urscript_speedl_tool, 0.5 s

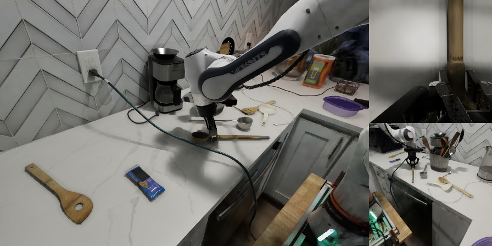R 146 450 605, 32 95 -2, 9 -5 -99, 22. Camera 468, 3 54 84, 100 -6 0

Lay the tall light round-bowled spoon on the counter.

speedl(in_tool([0.000, 0.000, 0.000, 0.00, 0.01, 0.00]), a=5)
rq_move(101)
